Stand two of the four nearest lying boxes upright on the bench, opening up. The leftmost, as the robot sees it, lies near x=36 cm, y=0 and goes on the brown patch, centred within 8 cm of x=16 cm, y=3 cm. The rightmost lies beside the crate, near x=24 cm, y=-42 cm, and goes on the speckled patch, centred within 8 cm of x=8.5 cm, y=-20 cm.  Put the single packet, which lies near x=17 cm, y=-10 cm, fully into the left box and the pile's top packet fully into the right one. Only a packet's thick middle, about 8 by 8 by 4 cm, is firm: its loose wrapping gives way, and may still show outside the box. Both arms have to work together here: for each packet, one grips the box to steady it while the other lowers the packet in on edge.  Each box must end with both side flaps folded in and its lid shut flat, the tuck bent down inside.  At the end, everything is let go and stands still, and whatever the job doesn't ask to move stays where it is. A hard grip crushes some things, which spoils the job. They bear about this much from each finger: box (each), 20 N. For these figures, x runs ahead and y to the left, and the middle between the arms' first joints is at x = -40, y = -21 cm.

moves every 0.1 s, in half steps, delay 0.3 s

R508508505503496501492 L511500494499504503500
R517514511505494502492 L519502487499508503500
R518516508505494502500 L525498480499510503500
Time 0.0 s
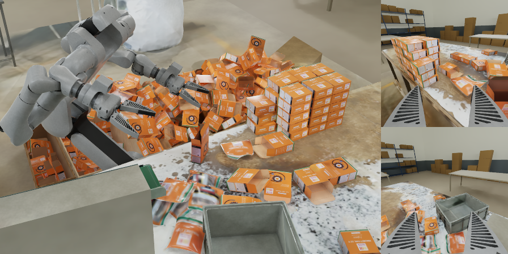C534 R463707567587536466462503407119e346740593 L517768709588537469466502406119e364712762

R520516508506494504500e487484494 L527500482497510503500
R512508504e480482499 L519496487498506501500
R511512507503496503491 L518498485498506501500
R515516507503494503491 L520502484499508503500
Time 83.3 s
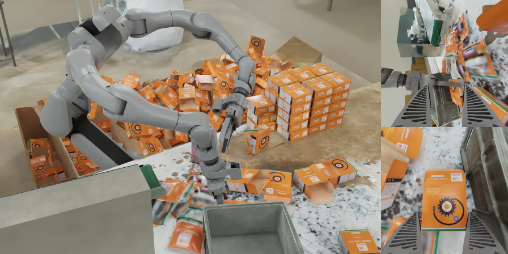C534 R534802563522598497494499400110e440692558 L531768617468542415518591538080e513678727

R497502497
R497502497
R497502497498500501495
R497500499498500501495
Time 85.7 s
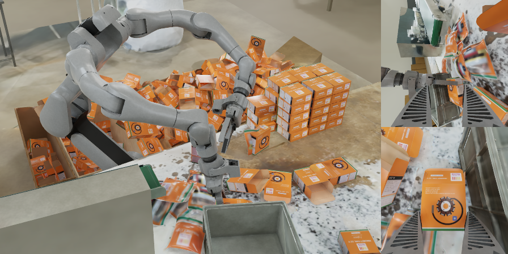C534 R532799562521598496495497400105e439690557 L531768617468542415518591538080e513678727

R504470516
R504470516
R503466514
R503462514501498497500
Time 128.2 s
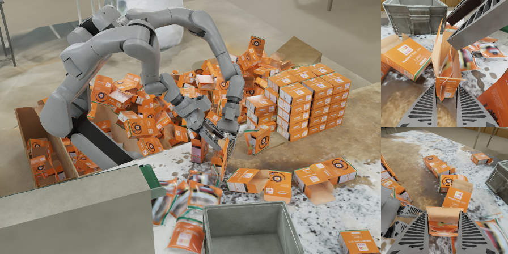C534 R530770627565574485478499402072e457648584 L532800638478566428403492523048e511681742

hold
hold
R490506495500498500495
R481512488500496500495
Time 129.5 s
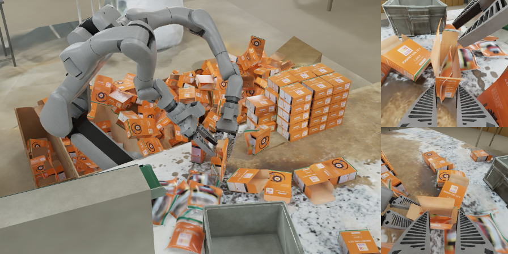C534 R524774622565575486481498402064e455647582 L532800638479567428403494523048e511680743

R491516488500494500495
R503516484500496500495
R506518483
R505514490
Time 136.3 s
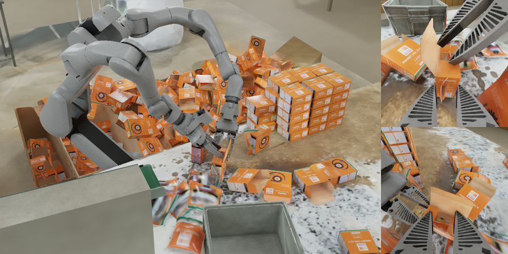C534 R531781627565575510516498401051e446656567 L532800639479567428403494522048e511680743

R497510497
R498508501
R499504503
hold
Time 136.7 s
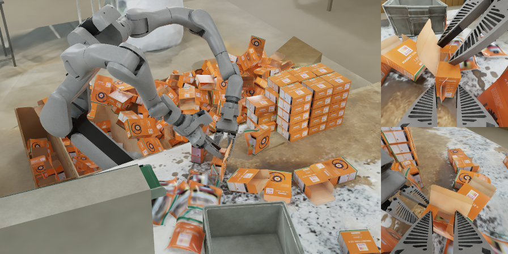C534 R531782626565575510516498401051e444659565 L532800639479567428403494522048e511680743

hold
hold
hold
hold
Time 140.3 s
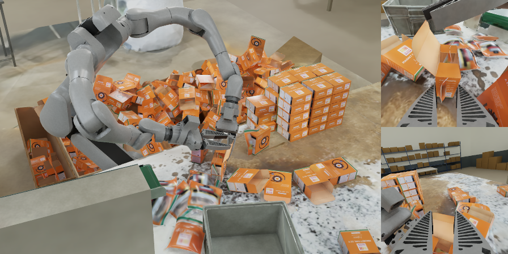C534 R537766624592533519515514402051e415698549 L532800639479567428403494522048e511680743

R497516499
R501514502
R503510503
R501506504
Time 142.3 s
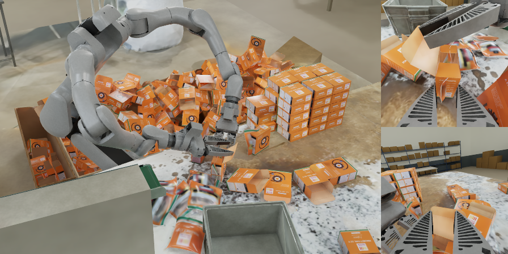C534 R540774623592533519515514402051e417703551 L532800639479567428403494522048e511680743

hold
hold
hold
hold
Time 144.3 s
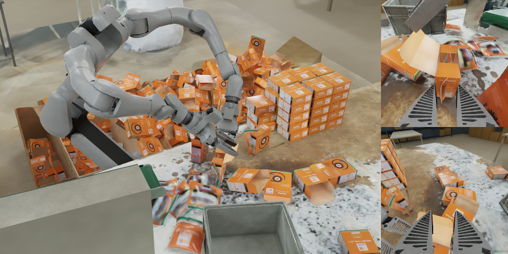C534 R545769616574567504502504400051e428682552 L532800639479567428403494522048e511680743

R518498491494500517500
R517512489497506527500
R520504491497504520500
R515510495497502516500
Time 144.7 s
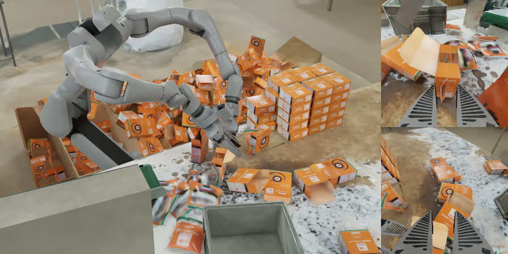C534 R548769613563578500499500400051e436675556 L532800639479567428403494522048e511680743

R513518495499502520500
R508522497498500513500
R497524499498500505500
R487518500
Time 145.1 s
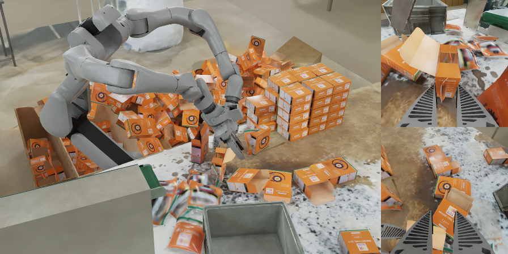C534 R552772611550587497495499400051e445672562 L532800639479567428403494522048e511680743

R485508499
R481502501
R483496500
R485492499
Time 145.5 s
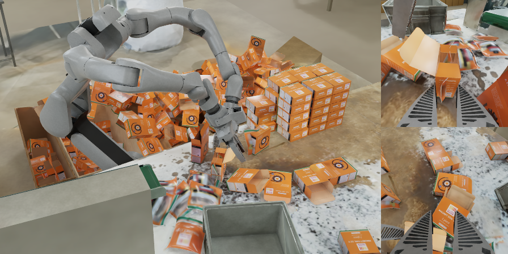C534 R552775612547588497495499400051e448672564 L532800639479567428403494522048e511680743

R484492497
R484494497
R483496500
R483498500
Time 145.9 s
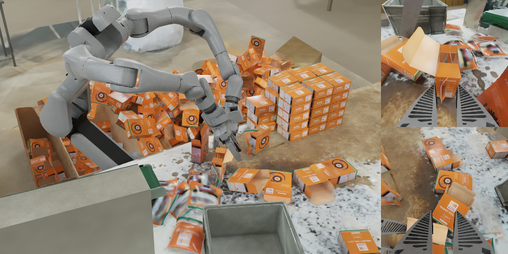C534 R549774613546589497495499400051e447672563 L532800639479567428403494522048e511680743

R483500500
R482500498
R483500500
R490500497
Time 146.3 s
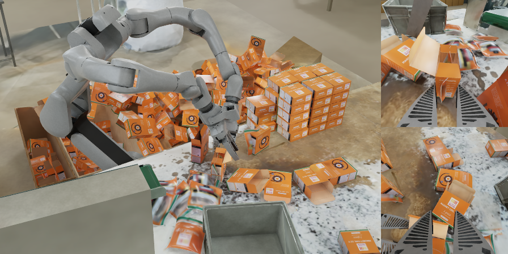C534 R546774613546589497495499400051e445671562 L532800639479567428403494522048e511680743

R493500498
R491500499
R491500499e498482501
R492494496e499478503
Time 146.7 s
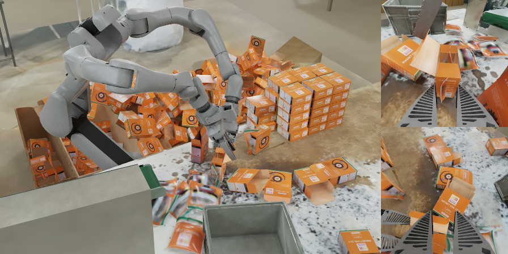C534 R543774614546589497495499400051e444671561 L532800639479567428403494522048e511680743

R496486501
R500478500
R503472497
R505474496
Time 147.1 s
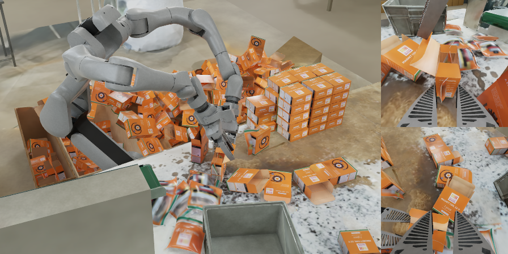C534 R542774614546589496495499400051e443669561 L532800639479567428403494522048e511680743

R504484494
R502492495
R501496496
R499496498
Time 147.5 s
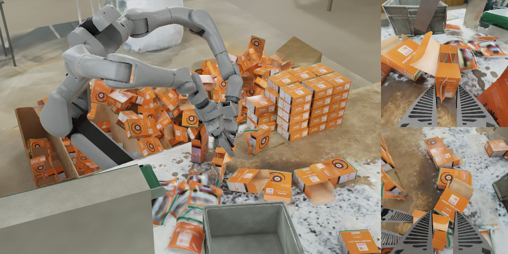C534 R542770614546589497495499400051e443667561 L532800639479567428403494522048e511680743

hold
hold
hold
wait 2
R509506497499500504500
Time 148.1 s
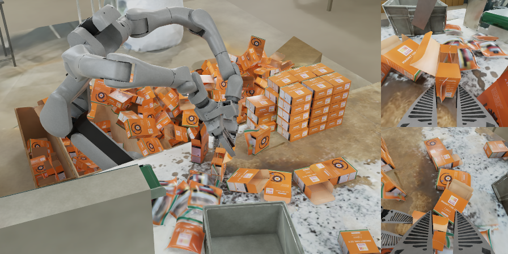C534 R542769614546588496495498400051e443667562 L532800639479567428403494522048e511680743

R519514493498502507500
R525518493498502507500
R516526498500502506500
R514530497500502506500
R510534498501500508500
R506524500
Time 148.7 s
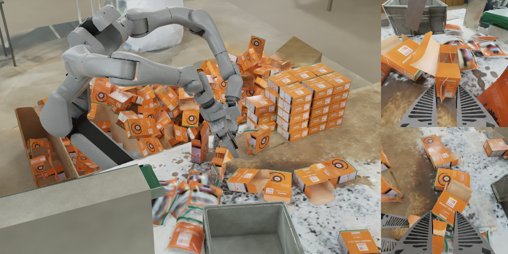C534 R546771612543590495494497400051e447667564 L532800639479567428403494522048e511680743

R503524501499500504500
R504530499500502506500
R502530499502502506500
R496526501
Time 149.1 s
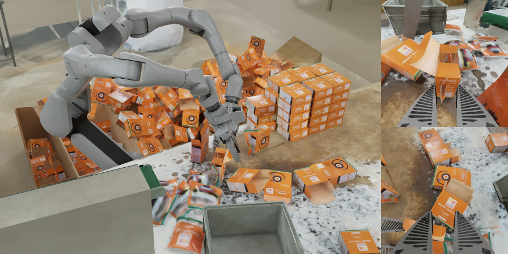C534 R548776612540592495493497400051e450669567 L532800639479567428403494522048e511680743

R490522502499500504500
R486510503
R482500502
R478492504
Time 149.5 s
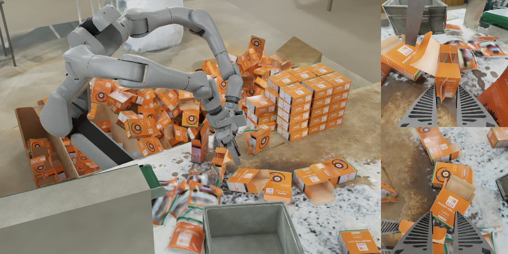C534 R548780612537593495493497400051e452671568 L532800639479567428403494522048e511680743

R476486504
R472490506
R470492507
R474498505
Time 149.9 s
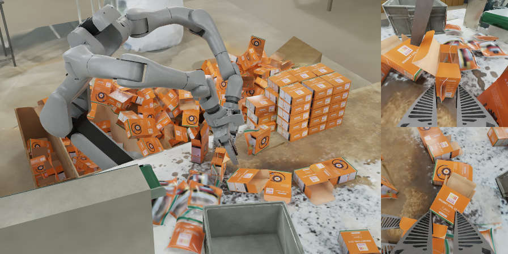C534 R545779613536593494493497400051e451670568 L532800639479567428403494523048e511680743

R474502505
R476500504
R478498504
R478502504e493482498
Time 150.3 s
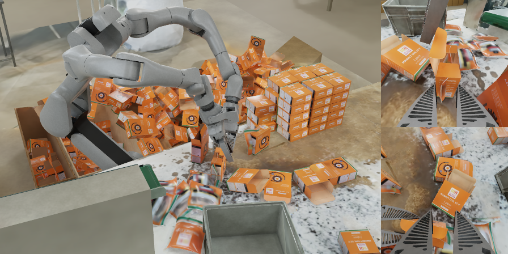C534 R540777614536593495493497400051e449668566 L532800639479567428403494523048e511680743

R475504507e494480500
R483500511
R481506507
R478512504501502502500
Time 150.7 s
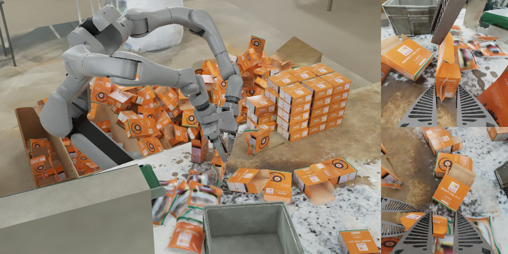C534 R535777615535593494493497400051e447666564 L532800639479567428403494523048e511680743

R484510502
R487514500e501488504
R484520502e502488506
R489518506
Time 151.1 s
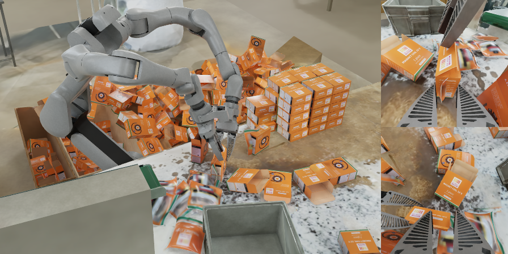C534 R531778618535594495493497400051e446665564 L532800639479567428403494523048e511680743

R491520503500498500500
R496520501
R498516501
R497500499
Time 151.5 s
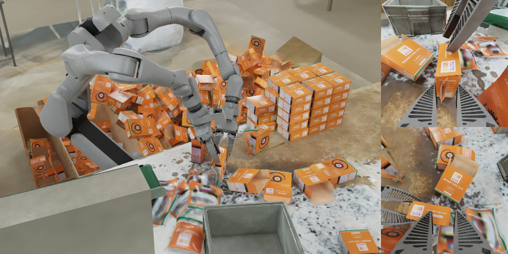C534 R528781618534594495492497400051e446664564 L532800639479567428403494523048e511680743

R497484499e498476505
R497472497e495470504
R500466500
R500480500
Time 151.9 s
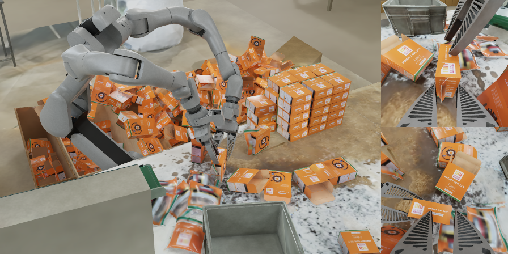C534 R526783618534594495493497400051e446664564 L532800639479567428403494523048e511680743

R498482501
R496476499
R496470499
R496470499
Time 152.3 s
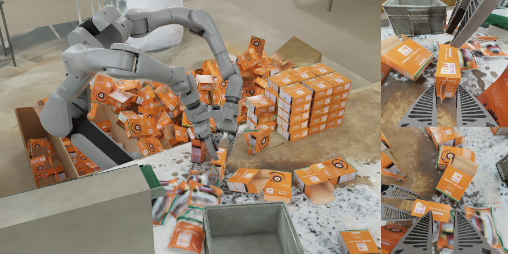C534 R526778618534594495493497400051e445660565 L532800639479567428403494523048e511680743

R497480499
R502492499
Re502490506
Re502492506
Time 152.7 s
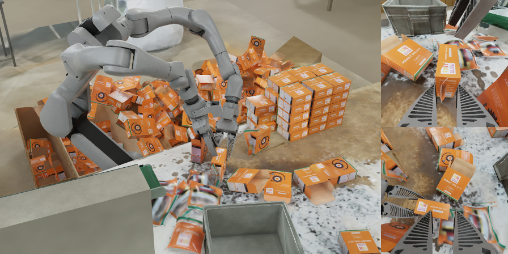C534 R525773618534594495493497400051e443657564 L532800639479567428403494523048e511680743

hold
hold
hold
hold
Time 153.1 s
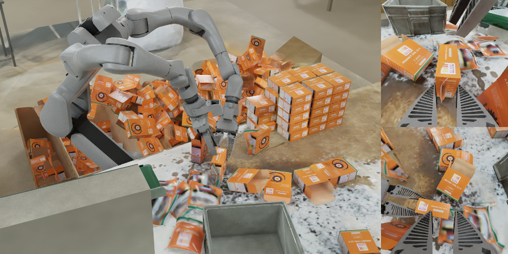C534 R525772619534594495494497400051e443656565 L532800639479567428403494523048e511680743

hold
hold
hold
hold
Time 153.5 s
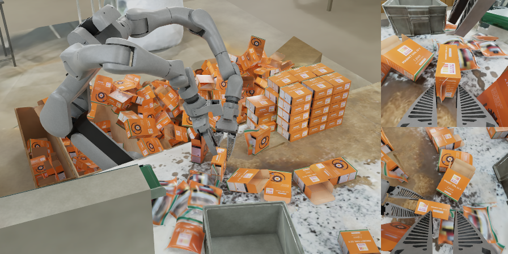C534 R525772618534594495493497400051e443656565 L532800639479567428403494523048e511680743

hold
L500500500500500500530
L500500500500500500530
L498500501500500500516
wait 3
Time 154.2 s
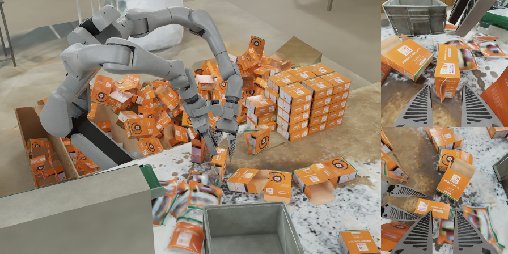C534 R525772618534594495493497400051e443656565 L532800639479567428403494522075e511680743

hold
R497494499 L503492508
R496488499 L504482516
R494484500 L505478519
R492486501 L505480519
R492486503 L502478518
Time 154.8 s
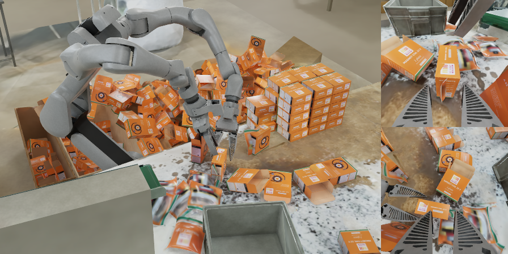C534 R525772618535594495493497400051e443655565 L532800639479566428403494522076e511680743

R493484505 L502476516
R493484505 L504474516
R492484503 L504476516
R492484503 L503476514
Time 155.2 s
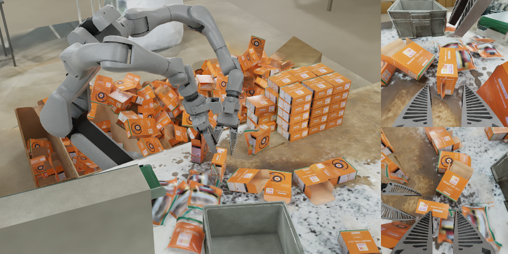C534 R525769618535594495493497400051e441654564 L533795642479566428403494522076e510677747

R492484503 L500474513
R492484503 L500472513e490492525
R493486505e496482506 L502474512e489494523
R495490504e498484507 L501488508
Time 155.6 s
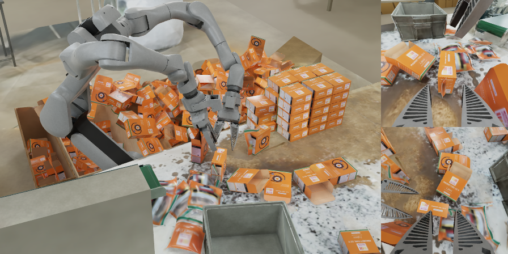C534 R524766618535594495493497400051e440652564 L534790645479566428403494522076e508673751

R494492502 L499488509
R492492503 L498482507
R491492503 L501482508
R492492501 L501484508
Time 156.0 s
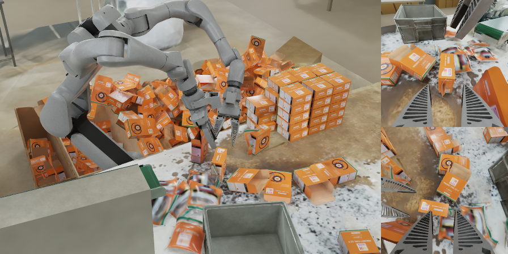C534 R524763618535594495493497400051e439650565 L535786647480566428403494522076e507672754

R492492503 L501486508
R492492503 L498488507
R494494502 L498492507
R495494504 L498492507
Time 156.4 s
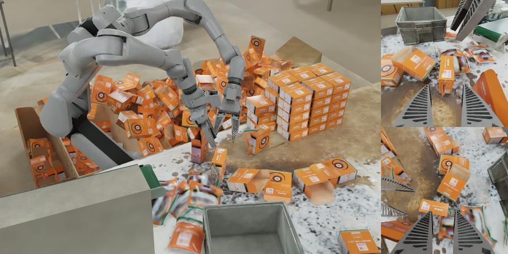C534 R523762618535594495493497400051e439649565 L535782648480566428403494522076e506670756

R495494504 L498492507
R495494504 L498492505
R494494502 L498492505
R494494502 L498494505
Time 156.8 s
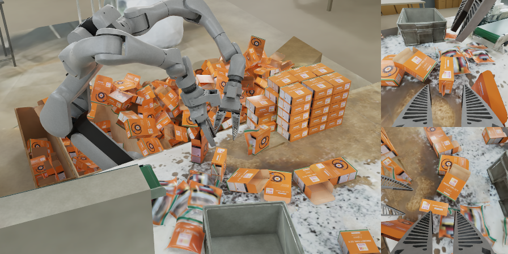C534 R523760618535594495493497400051e438648565 L535780649480566428403494522076e505669757

R493496505 L498494505
R493496505 L498496505
R495496504 L498496505
R495496504 L498498505
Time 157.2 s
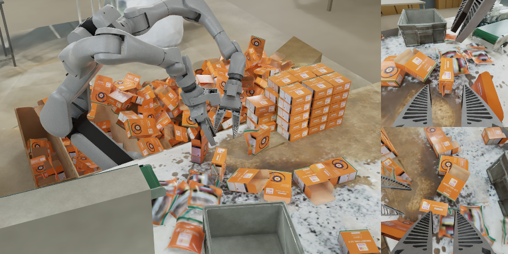C534 R523759618535594495493497400051e438648565 L536778649480566428403494522076e504668758

R495496504e500490506 L498496505
R494496502e500490506 L498496505
R494498502 L497498503
R494498502 L497498503
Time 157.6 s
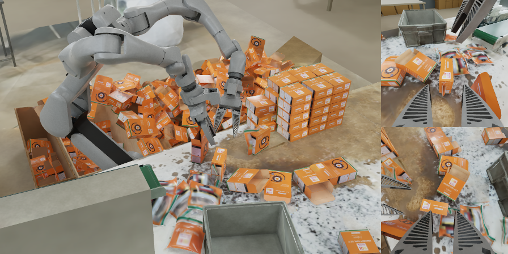C534 R523759618535594495493497400051e437647565 L536777650480566428403494522076e504667759

R494500502 L498498505
R494500502 L498496505
R492500503 L498496505
R492498503 L497496503
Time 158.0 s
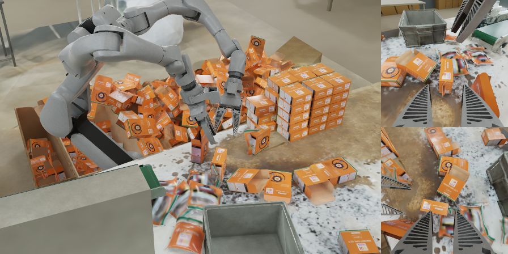C534 R523758618535594495493497400051e437646565 L536776650480566428403494522076e504667759

R494498502 L497498503
L497500503
L497502503
L497502503
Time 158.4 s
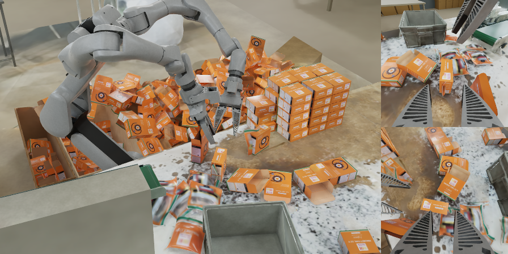C534 R522758618535594495493497400051e437646565 L536775650480566428403494522076e503666759

L497502503
hold
hold
hold
hold
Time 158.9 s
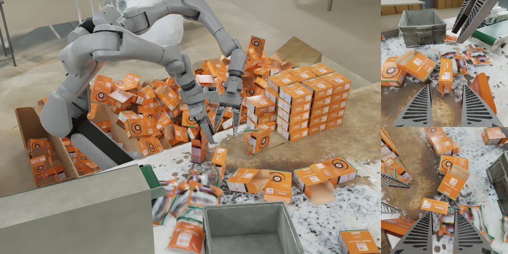C534 R522758618534594495493497400051e437646565 L536775651479566428403494522076e503666760

hold
hold
hold
hold
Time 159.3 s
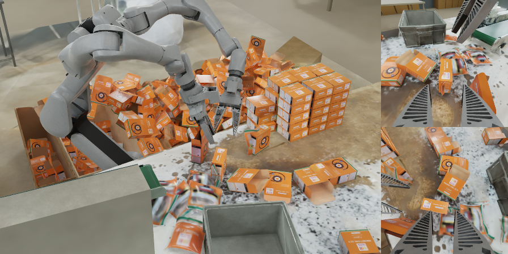C534 R522758618534594495493497400051e437646565 L536775651479567428403494522076e503666760

hold
hold
hold
hold
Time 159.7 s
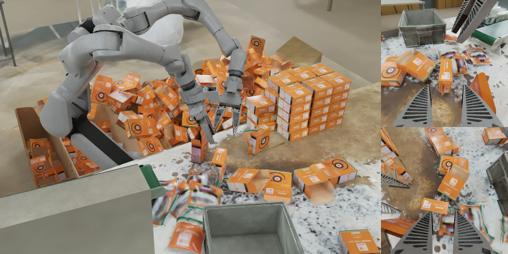C534 R522758618534594495493497400051e437646565 L536775651479567428403494522076e503666760

hold
hold
hold
hold
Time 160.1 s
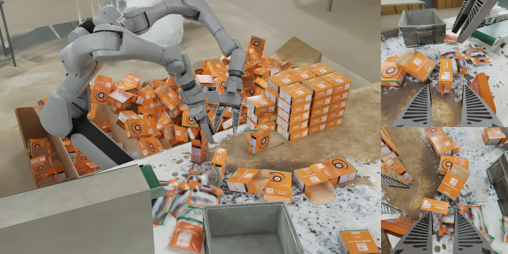C534 R522758618534594495493497400051e437646565 L536775651479567428403494522076e503666760

done
